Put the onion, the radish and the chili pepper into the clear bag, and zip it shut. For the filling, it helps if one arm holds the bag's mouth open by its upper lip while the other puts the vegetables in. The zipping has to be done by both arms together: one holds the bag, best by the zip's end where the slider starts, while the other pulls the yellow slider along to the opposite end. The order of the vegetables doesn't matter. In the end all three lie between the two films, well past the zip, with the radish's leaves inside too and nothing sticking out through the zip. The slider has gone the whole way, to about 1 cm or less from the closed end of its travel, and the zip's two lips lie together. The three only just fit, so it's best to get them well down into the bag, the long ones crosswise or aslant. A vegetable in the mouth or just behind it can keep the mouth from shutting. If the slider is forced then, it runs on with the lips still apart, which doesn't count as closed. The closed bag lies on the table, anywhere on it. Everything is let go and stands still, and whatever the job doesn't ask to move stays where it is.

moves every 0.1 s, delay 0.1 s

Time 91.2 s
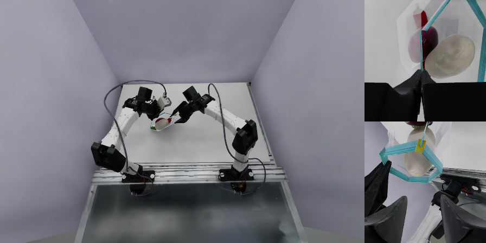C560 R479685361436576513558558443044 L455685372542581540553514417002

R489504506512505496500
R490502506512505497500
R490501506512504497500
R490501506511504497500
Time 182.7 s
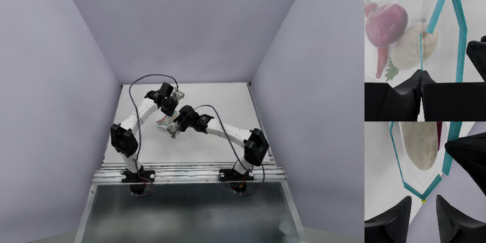C560 R492693375450571550448430549031 L475692378532588534578496437002

R496504499498499497490
R499505497498499497500
R498510498498499497500
R496515500498499497500
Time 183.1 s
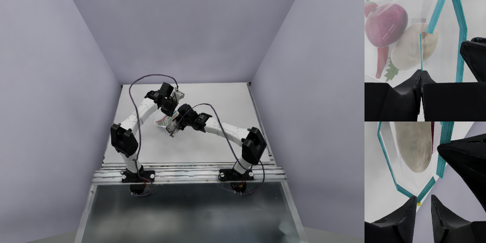C560 R490692376450571550448430549020 L475692378532588534578496437002

R493518502498499498500
R490518504
R492510504
R491507504
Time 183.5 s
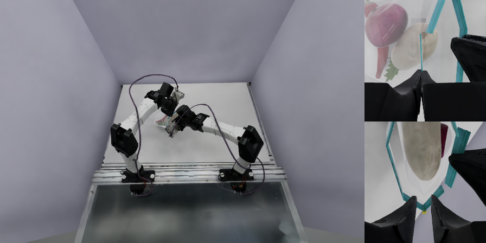C560 R489698377452574548446432550020 L475692378532588534578496437002

R492505505
R491505505
R493505504
R495502502
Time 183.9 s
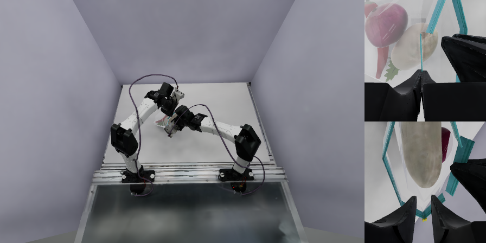C560 R488700378452573548446432550020 L475692378532588534578496437002

R496499501
R498499500501499500514
R499502499501499500514
R500504498501499500526
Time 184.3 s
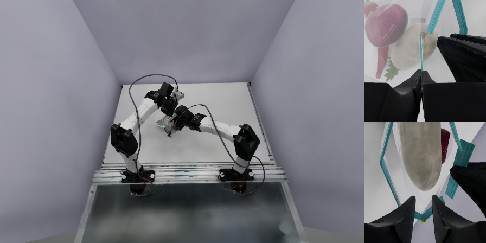C560 R487700379452573548447432550028 L475692378532588534578496437002

R501505497501499500516
R503508495500499499526
R505510493500499498515
R506512493499499498511
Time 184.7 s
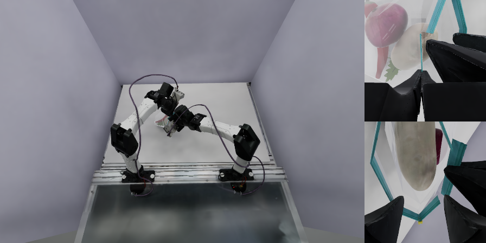C560 R486699379451572549448430549057 L475692378532588534578496437002

R505509493
R504507494
R505507494
R505507494
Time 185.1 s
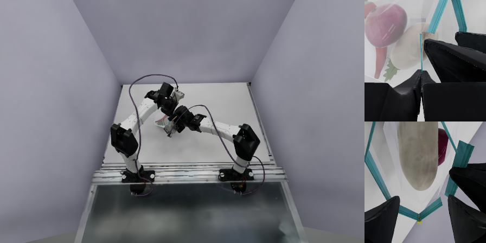C560 R487700379451572549448431549063 L475692378532588534578496437002

R505505494
R503499496
R501495498
R500494498
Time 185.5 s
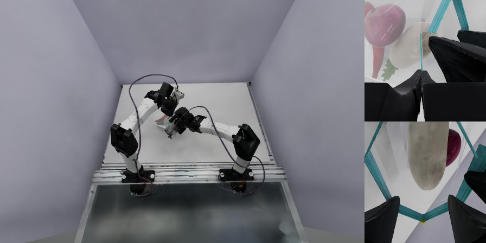C560 R488703378452574548446432550063 L475692378532588534578496437002

R500496499
hold
R499502499
R499502499
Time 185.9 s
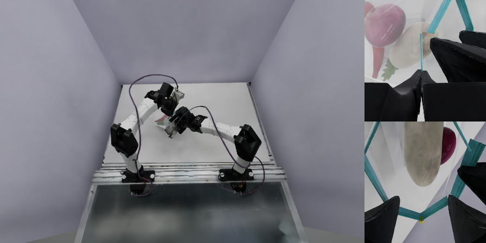C560 R488701378451572549447431549063 L475692378532588534578496437002

R499502499
R499502499
R499502499
R499502499
R500502499
R500502499
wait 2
R497507503501500501500
R494512505502500503500
R491516508504500504500
R488517511505500505500
R486516513504500505500
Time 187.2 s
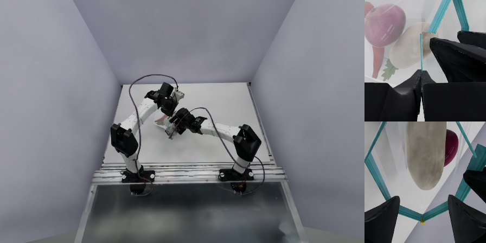C560 R487704378450571549448430548063 L475692378532588534578496437002

R485516513504500504500
R486513512503500504496
R488512511503500503500
R489510510502500503500
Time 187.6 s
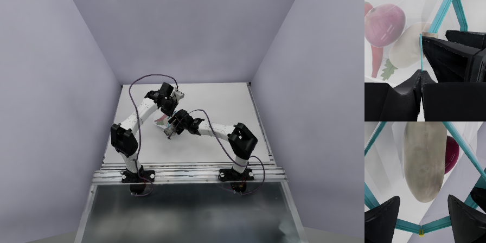C560 R484708380448568551450427546061 L475692378532588534578496437002

R491510510502500502500
R491510510502501502500
R491509510502501502500
R492508510
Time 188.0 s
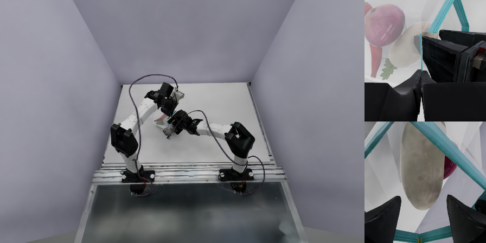C560 R483710381447567552451426546060 L475692378532588534578497437002

R493505508
R494503507
R495502506501500502488
R495502506501500501488
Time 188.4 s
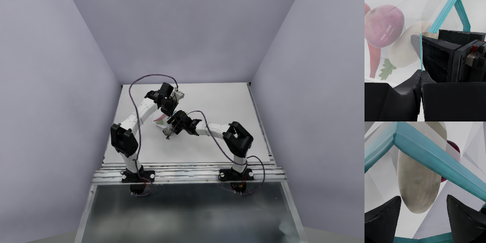C560 R482711382447567552451425545058 L475692378532588534578497438002

R495502506501500501491
R496502506
R496501506
R496497505
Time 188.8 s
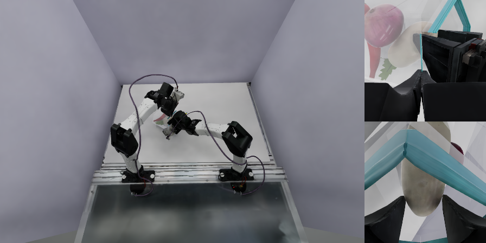C560 R481713382447567552451426545048 L475692378532588534578497437002

R497495505502501502487
R498495504502501502487
R498495504501501502489
R499496503501500501490
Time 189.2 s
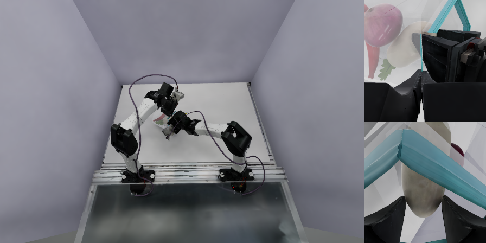C560 R481713383446566552451425545046 L475693378531589534578497437002

R499497502501500501490
R500498502 L502499501
L502499501
L502499500
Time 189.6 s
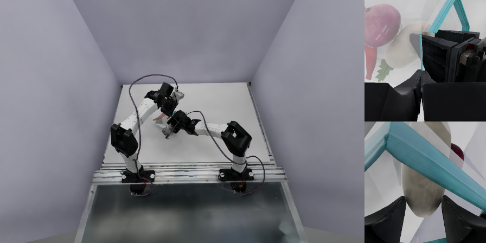C560 R480712383446565553452424544046 L475693378531589534578497437002

L502499501
L502499500
L502499500
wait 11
R504498497500502498490
R507495494500503497490
R510492492501505496490
R514489491501506495490
R515485488502507494490
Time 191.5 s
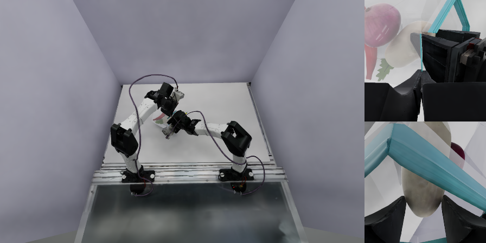C560 R481712383448566554451425544046 L475692378532588534578497437002

R515481486502507495490
R512483488501506497490 L498500501
R510487490500505498490 L496500502
R508490492500504499490 L494500503501499503499
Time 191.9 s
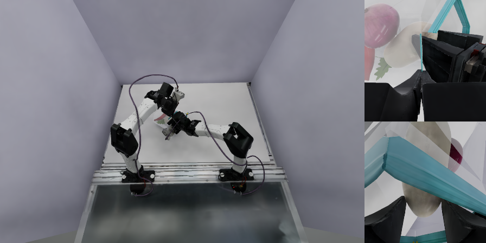C560 R483710382453567557449426544046 L477692378535588533577493437002

R507490493500504500490 L494501503501499504499
R506489493500503500490 L494501503501499504499
R505489493 L494502502501499504499
R504491494 L494503501500500503499
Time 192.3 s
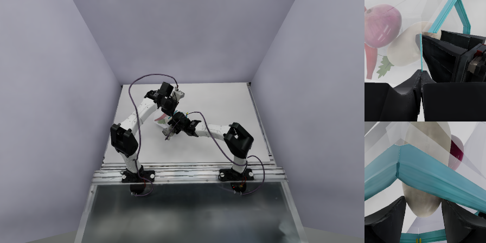C560 R485709381455567558449427545046 L477691378535587534578494437002

R503493496 L495505500499500503499
R502498498 L496505499
R502502500 L496505499
R501503500 L497504499
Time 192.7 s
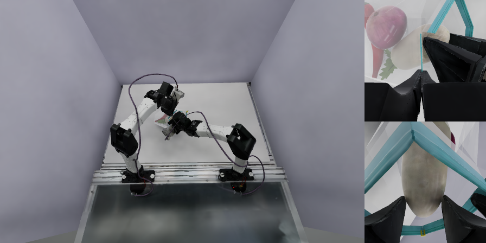C560 R485707380455567559450426546046 L476691379533588535578495438002

R500502500 L498504499
L499504499
L499503499
R500502500 L499502500
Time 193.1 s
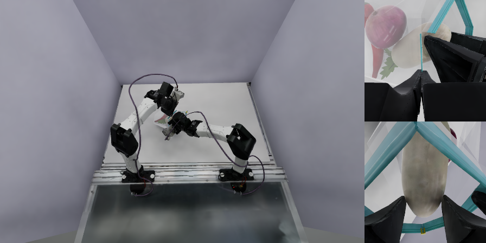C560 R485707380455567559450426546046 L476692378533588534578495438002

R500502500 L500501500
hold
hold
hold
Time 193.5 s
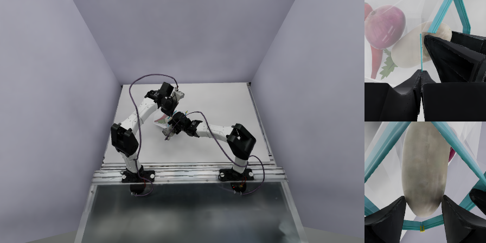C560 R485707380455567559450426546046 L475692378532589533578495437002

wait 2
R504496497500502497490
R509489494500504494490
R513483491501506492490
R514474489501507492490
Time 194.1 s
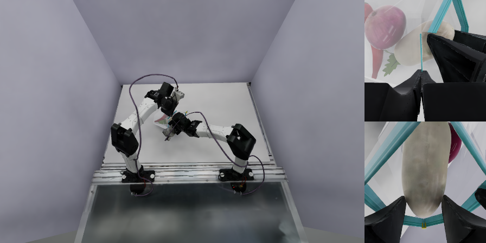C560 R487707379459569559448429547046 L475692378532589533578495437002

R516468489502508493490
R518466490502509493490
R520466490503509493490
R522467490503509492490
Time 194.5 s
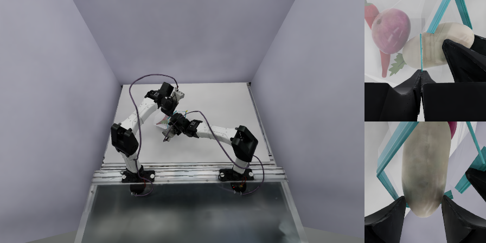C560 R490701376467571563445432548046 L475692378532589533578495437002

R523468489502508492490
R523466488503508492490
R525465488503508493490
R526464487503508494490
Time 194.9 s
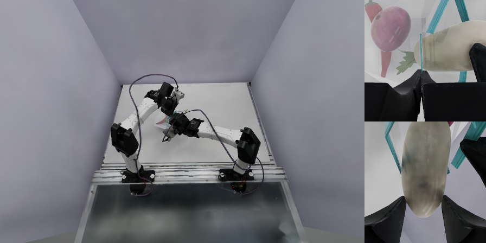C560 R495693372476571566443435550046 L475692378532589533578495437002

R527463486503507495490
R528463486503506496490
R529463485503505497490
R529464484503505497490
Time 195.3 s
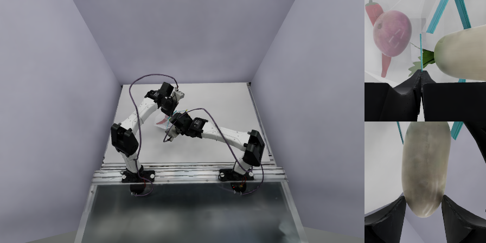C560 R501684368482570569443436551046 L475692378532589533578495437002

R530465481505504501490
R530466479507503504490
R532467476508503507490
R535473476508503507490
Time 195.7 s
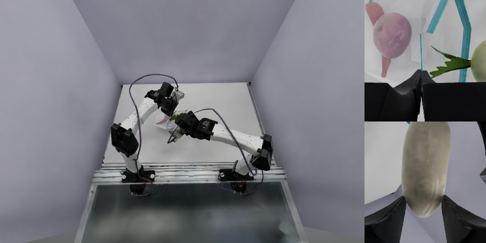C560 R508672363481566573446431548046 L475692378532589533578495437002

R525486484505503504490
R515498492503503500490
R506505499500503497490
R502511500499502496490
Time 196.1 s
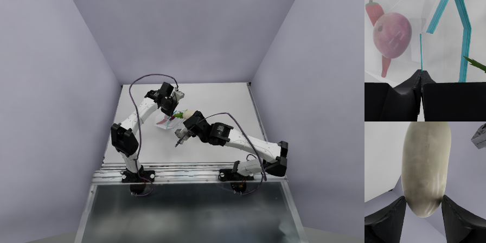C560 R515664358476559577453424544046 L475692378532589533578495437002

R501510500499501496490
R501510500499501496490
R501509500499501496490
R500507500499501497490
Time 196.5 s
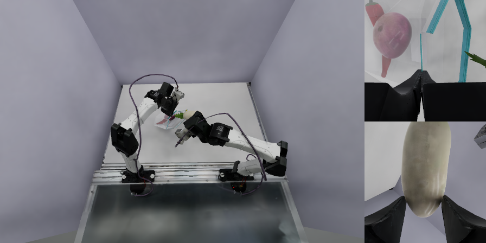C560 R516665358478560577452424545046 L475692378532589533578495437002

R500505500
R500502500
hold
hold
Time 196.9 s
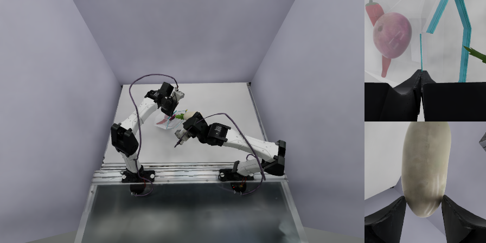C560 R516667358480561577451426546046 L475692378532589533578495437002

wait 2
R505500497495503506490
R510501494491507511490
R513501491486510516490
R515498489484511520490
R515493488483512523490
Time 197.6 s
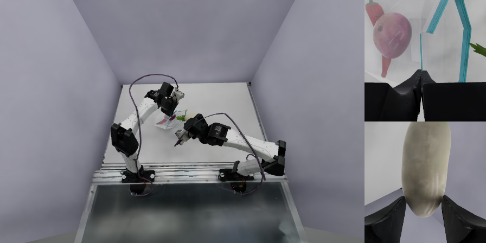C560 R518670356481565573457427554046 L475692378532589533578495437002

R515492487483512525490
R514491486482513525490
R513491486482513525490
R511491486482513525490
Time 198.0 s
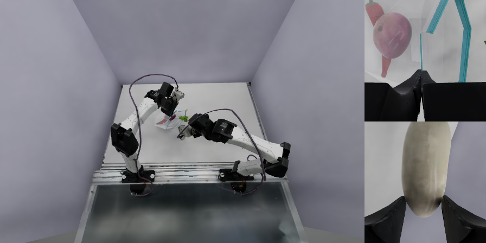C560 R523671354479572566478431569046 L475692378532589533578495437002

R510493486482513525490
R508492485482513524490
R507491485482513524490
R505490485482513524490 L495499496504500497499
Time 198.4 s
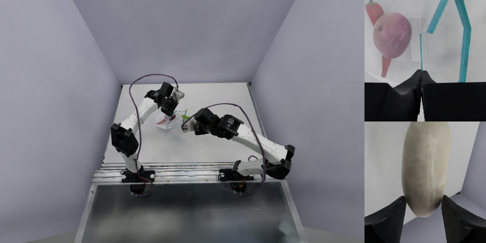C560 R528672351476579557501441581046 L475692378532589533578495437002

R505491485482513524490 L491498492507500495499
R503490485482513524490 L487496487509500492499
R502489485483513524490 L484488485512500490499
R500488486483513524490 L485484489514500489499
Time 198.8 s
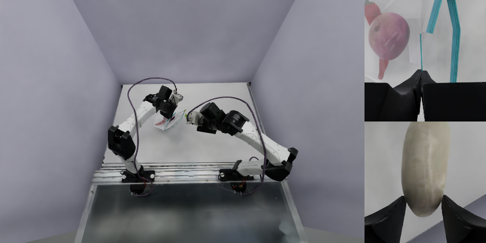C560 R531674349472583548523457588046 L473694375534587536578495437002

R499488486483514524490 L486486490514501489499
R498487486483514523490 L488490490514502489499
R497487486483513523490 L488493491513502489499
R496486487483513523490 L488494490514502489499
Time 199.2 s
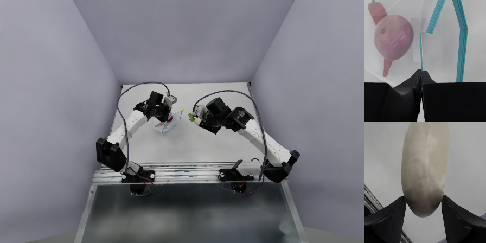C560 R533675346466585540543477587046 L468692370542579546578495438002

R496487487483513523490 L488493490514502489499
R494486487483513523490 L489494490514503489499
R493486487483513523490 L489494490514503489499
R492485488482513523490 L490496491514503489499
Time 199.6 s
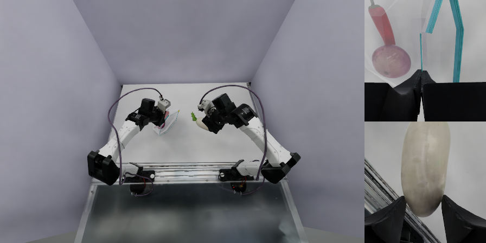C560 R534675344460586532560499580046 L463692366548569554578494438002

R491486488482512523490 L491498491513503489499
R490486488482512522490 L492498491513503490499
R489487489482512522490 L492498492513503490499
R488488489481512521490 L492499491513503491499
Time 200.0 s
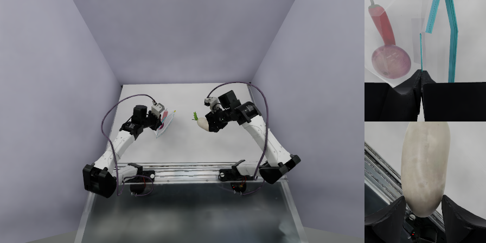C560 R535675343452584525571521567046 L459693362554559561578493438002

R489490490480512521490 L492499491513503491499
R488492490480512521490 L496498494510503494499
R488495490479512521490 L500498497507503496499
R487496490478511520490 L503498500505503498499
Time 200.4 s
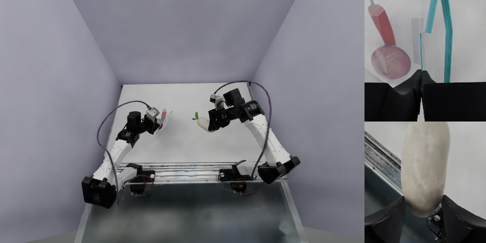C560 R534674341444580521576541550046 L455693360558549566578493437002

R486493492479511521490 L502501500503503499499
R485491494480511521490 L501503499502502499499
R485492495479511521490 L501504498502502499499
R484491496480512522490 L500503499
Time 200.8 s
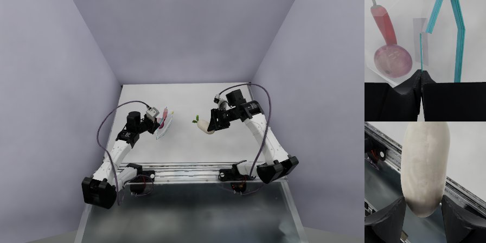C560 R532675339437576514576558528046 L456692360559546566576493436002

R484490498480512522490
R483489498480511522490
R483486499481511522490
R483485499481511523490
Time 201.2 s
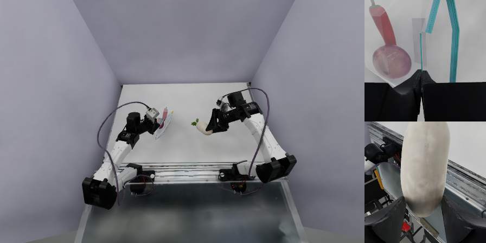C560 R530676338429570509571571503046 L456693360560545566576494435002

R483485499481511523490
R484484500481511523490
R484482500482511523490
R487480499489507519490
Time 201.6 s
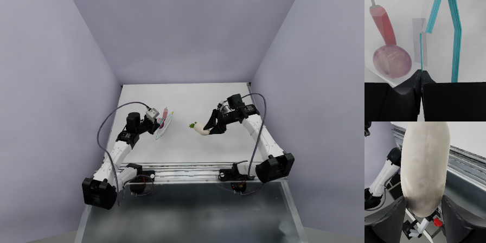C560 R526678339422562506560577477046 L456693360560545566576494435002

R491479498495503515490
R494478498500500512490
R496480497502499511490
R496482497502498510490
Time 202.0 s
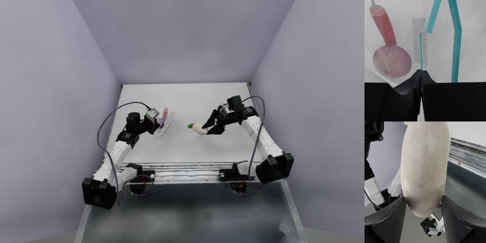C560 R524677339418558506553578466046 L456693360560545566576494435002

R497483496503498509490
R497485496502497508490
R498489496502497506490
R498494497500498504490
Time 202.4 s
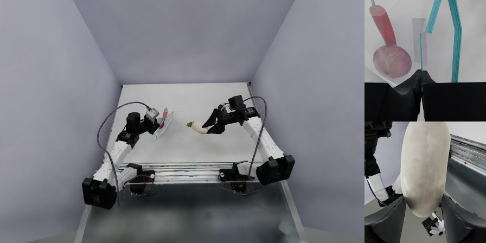C560 R523674339415553507548581468046 L456693360560545566576494435002

R499497498
hold
hold
hold
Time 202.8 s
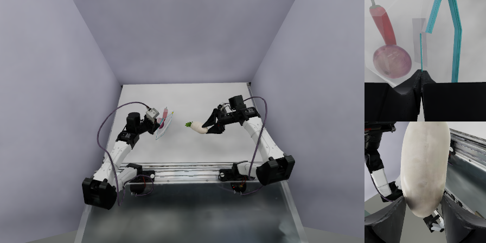C560 R523672338414550505546583468046 L456693360560545566576494435002

hold
L508501501498499503499
L515502502496498505499
L521503505495497508499
L523501508493496509499
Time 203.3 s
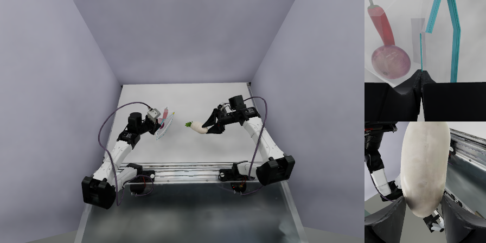C560 R523672338413550505546583468046 L459694360560547564575495434002

L520499511493494510499
L518500511493493510499
L517503510492493511499
L517505509491494512499
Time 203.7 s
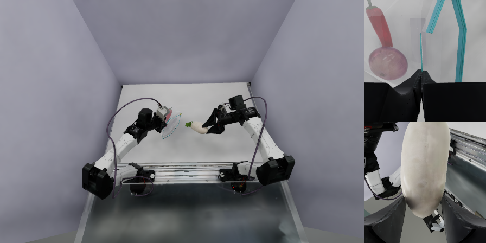C560 R523672338413550505546583468046 L467694362556556561575498433002

L517505510491494512499
L517506509491494513499
L516508508490495513499
L516509507490495513499
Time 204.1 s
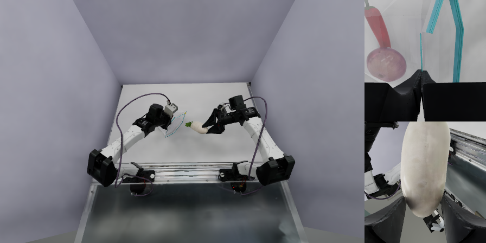C560 R523672338413550505546583468046 L474695366549566557575502434002

R500505497501500500490 L514509506490495513499
R499508494502500501490 L512510504491495513499
R498511492503500502490 L511510502491495512499
R497509493504500503490 L510510501491495512499
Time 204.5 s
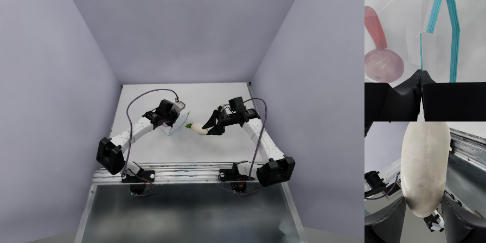C560 R523674336414550505546583468046 L481697369541574552576504435002

R496505498503500502490 L505507500493496510499
R495503498502500503490 L504507499494496509499
R494502498502500503490 L503506498494496509499
R494504496502500503490 L505506499494496509499
